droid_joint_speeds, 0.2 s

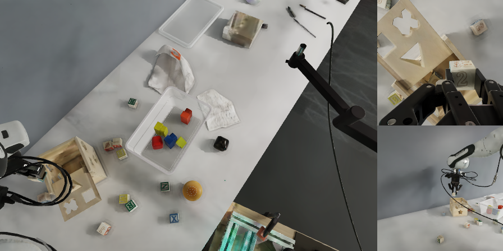R joints 21 28 -37 -84 21 105 55, 672 -81 217, -1 8 -100, 96 28 1, 31. Camera 228 -170 845, 16 -34 -93, -91 -42 0

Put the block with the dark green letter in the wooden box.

[-0.44, 0.34, 0.16, 0.21, 0.15, -0.10, -0.43, 1.00]
